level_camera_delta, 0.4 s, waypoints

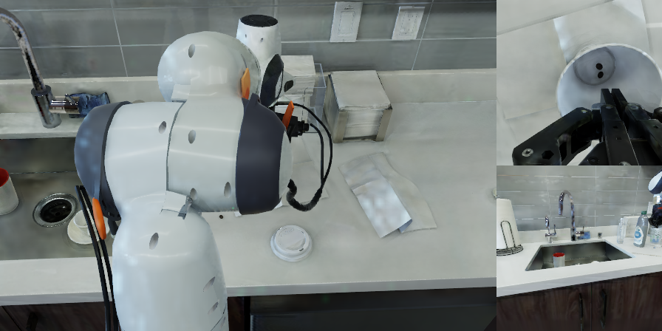R 23 763 778, 0 100 -1, -100 0 2, 6. Camera 862, 0 72 70, 100 0 0

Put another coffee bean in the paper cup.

R500504498501502501510
